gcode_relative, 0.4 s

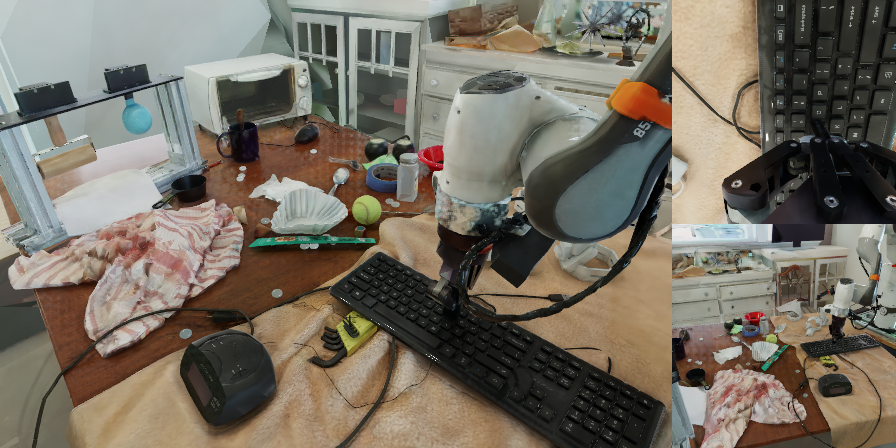R 489 21 48, 5 -5 -100, 20 98 -4, 0. Camera 361 530 509, 46 -72 -52, -85 -53 -3

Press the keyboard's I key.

G91 G1 X3.6 Y14.5 Z30.8 A0.0 B0.0 C-0.1 S0.0
